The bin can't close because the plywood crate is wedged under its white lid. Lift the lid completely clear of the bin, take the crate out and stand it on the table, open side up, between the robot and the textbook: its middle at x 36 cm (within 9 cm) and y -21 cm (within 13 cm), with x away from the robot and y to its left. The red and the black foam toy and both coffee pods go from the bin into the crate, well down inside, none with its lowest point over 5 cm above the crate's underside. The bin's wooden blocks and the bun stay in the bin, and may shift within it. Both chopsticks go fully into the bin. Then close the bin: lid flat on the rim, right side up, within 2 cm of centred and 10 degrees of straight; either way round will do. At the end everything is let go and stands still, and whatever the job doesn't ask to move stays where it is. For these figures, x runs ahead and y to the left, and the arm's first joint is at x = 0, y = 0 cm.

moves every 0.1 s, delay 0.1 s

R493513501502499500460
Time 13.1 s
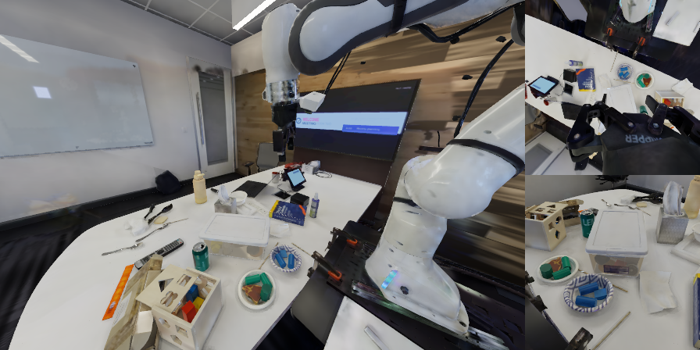C520 R521529376517596520458526413087e620453319

R485526501504498500460
R478538502506497500460
R480536503506498500460
R479537504508497500469
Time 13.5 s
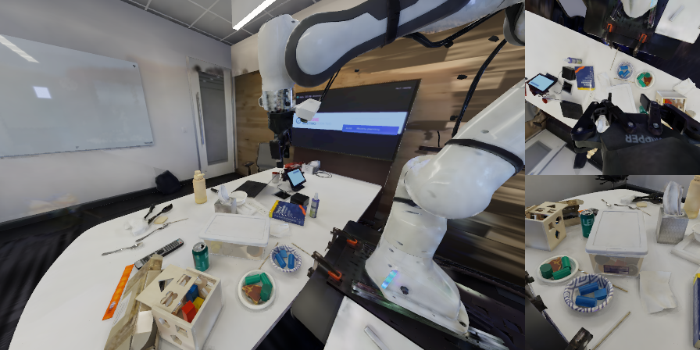C520 R517537375517596523461528412058e617452320

R477537505510497500478
R475540505512496500487
R479533504511496500500
R478535505511496500500
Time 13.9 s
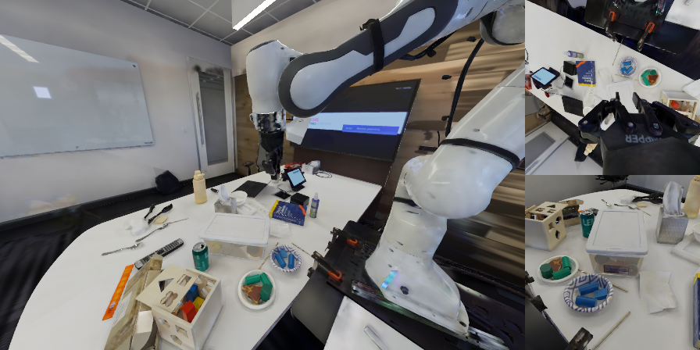C520 R511548376517593532465536414035e610451324

R477535507513495500500
R475539508514495500500
R478534506511496500500
R477536505511496500500
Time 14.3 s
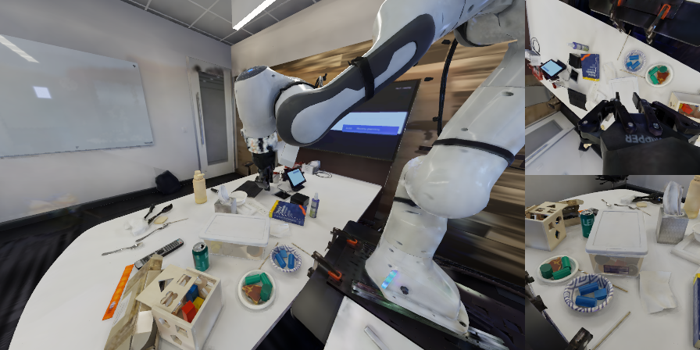C520 R505558376516588545471548417035e602450328

R475537506512495500500
R471540506514494500500
R474534503511495500500
R471536502511496500500
